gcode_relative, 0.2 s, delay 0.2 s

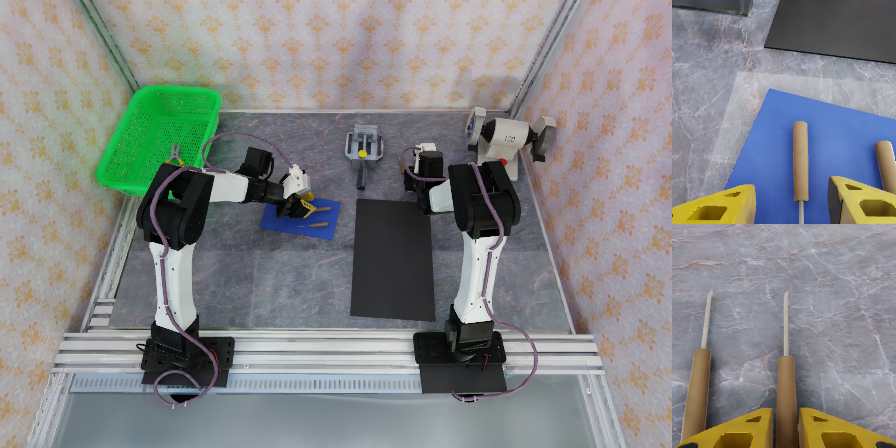R 503 -272 12, 82 -1 -57, 0 -100 1, 9. L 385 34 36, 7 -84 -54, -100 -9 1, 30. Camera -187 -30 928, 49 0 -87, -2 -100 -1

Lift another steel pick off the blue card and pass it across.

T1 G91 G1 X0.5 Y-0.2 Z0.5 A0.0 B-0.1 C-0.1 S22.6
T2 G91 G1 X0.0 Y0.0 Z0.0 A0.0 B0.0 C0.0 S30.2
